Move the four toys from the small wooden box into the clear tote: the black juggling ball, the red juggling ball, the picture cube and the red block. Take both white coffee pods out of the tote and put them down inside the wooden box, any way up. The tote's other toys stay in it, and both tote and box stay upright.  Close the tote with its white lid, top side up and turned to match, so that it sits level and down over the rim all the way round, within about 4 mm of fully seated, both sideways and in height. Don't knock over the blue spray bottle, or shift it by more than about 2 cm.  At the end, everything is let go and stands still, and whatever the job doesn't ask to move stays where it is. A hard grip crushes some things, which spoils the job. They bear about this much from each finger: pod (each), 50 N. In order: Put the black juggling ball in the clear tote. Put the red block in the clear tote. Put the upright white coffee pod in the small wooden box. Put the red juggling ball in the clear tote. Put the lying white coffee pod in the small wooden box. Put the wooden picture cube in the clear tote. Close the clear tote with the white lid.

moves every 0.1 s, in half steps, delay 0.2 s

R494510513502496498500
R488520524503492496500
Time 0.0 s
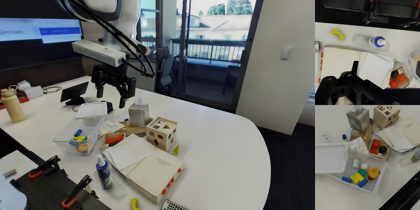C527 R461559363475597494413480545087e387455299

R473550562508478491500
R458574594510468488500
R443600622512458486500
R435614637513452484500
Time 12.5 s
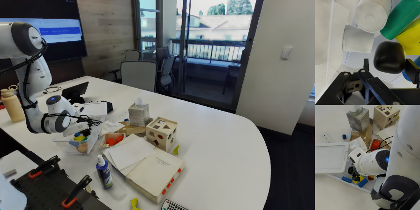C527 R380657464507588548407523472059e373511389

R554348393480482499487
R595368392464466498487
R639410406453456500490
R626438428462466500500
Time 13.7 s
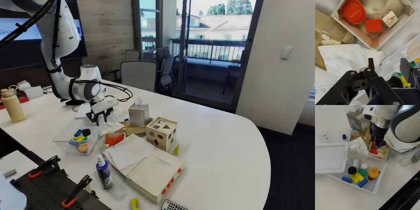C527 R420630443496599513428506431046e414479364

R500608498490492500500
R496582499492494497500
R502548502495496495500
R506524501497496493500
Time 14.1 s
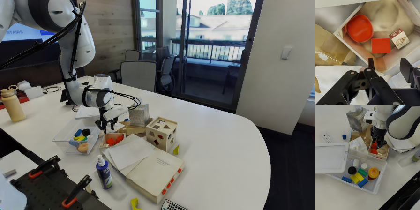C527 R426643442493600506433500426046e421489368

R506510499497498493500
R507506495497498493500
R505508493497498493500
R506508491497498493500
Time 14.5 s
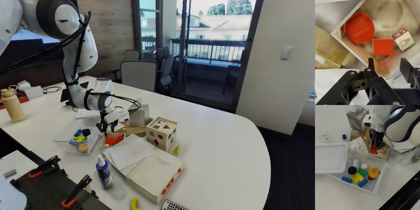C527 R425648443492599506433499426046e423493371

R503506492497500495500
R501504494
hold
hold
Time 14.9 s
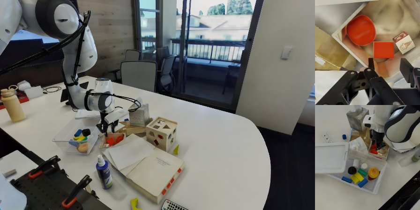C527 R426649443494600505435500424046e422493372

hold
hold
hold
hold
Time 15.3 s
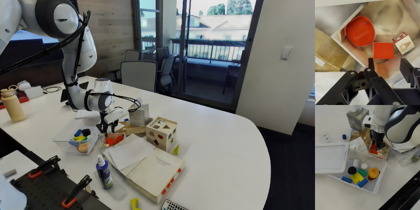C527 R426649442495600505434500425046e421493372

hold
R498510500
R496522499500498500500
R496534501
R497540504
R499534508
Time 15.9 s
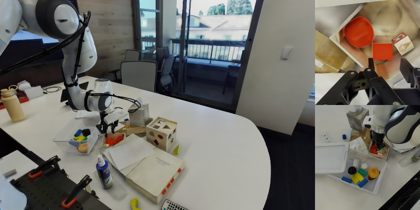C527 R426650442494600504434499425046e421494372

R498532510
R500528512
R500526512
R502520512
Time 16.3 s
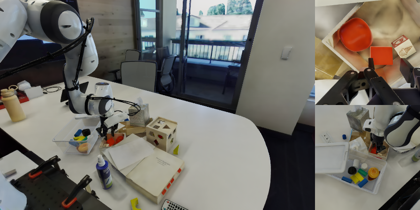C527 R425655441494600504434499425046e422497374

R502520511
R502520511
R500518510
R500516510
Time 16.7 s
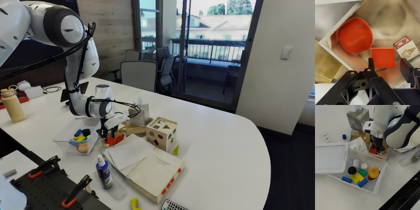C527 R425657441494600504434499425046e422499375

R500514510
R502510511
R503508509
R503506509
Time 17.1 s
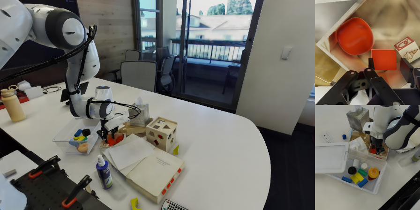C527 R425659442494600504434499425046e422501376

R501504508
R501502508
R501502508
R501502506
R501502504
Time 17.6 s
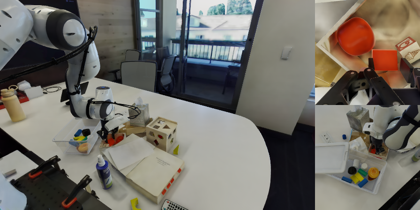C527 R425660442494600504434499425046e422502377

hold
hold
hold
hold
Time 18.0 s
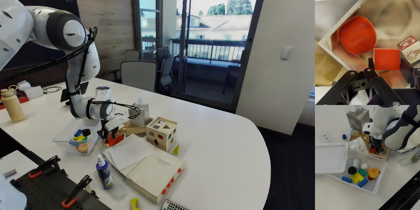C527 R425660443495600505434500425046e422502377

hold
R500500500500500500460
R500500500500500500460
R500500500500500500460
R500500498500500500461
R500500498500500500461
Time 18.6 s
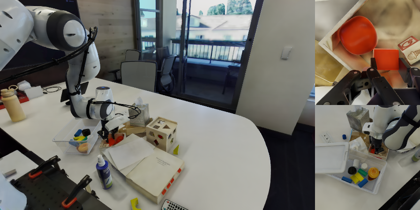C527 R425660443495600505434500425039e422502377

R498500498500500500461
R503486494
R508470491
R514440486
R522410479
R521380473
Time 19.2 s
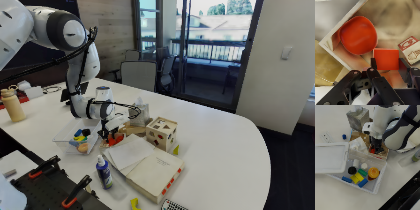C527 R425660443495600505434500425039e422501376

R514360466
R498338463495498503490
R480322462493496503490
R439338467491516505490
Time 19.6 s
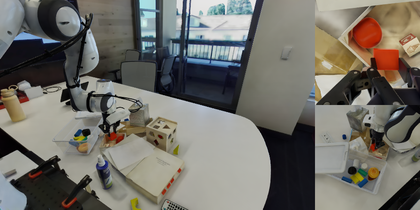C527 R429648444496600507433503426039e421493371

R403360474490534509490
R361406481488552510490
R338444487488562512490
R325470493488568512490
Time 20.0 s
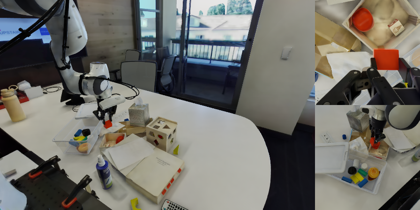C527 R422627445495600507426501433039e416479363

R324484499488570512490
R338504501486574510490
R353522506488578510490
R383562507491558507490
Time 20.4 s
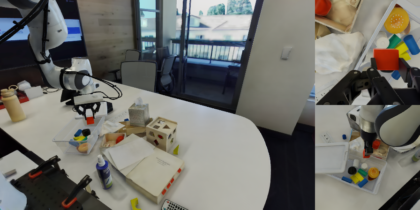C527 R396623448491599505408493462039e404476365

R409602513495536505490
R445626511495518503490
R470636511497510504490
R488622512497506504490
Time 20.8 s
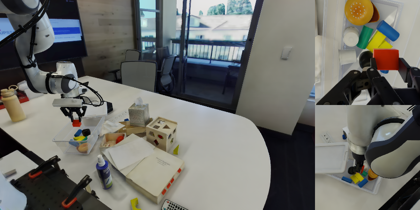C527 R377630449490599504401490488039e395480371

R494602513
R496570513
R496546513
R496524512
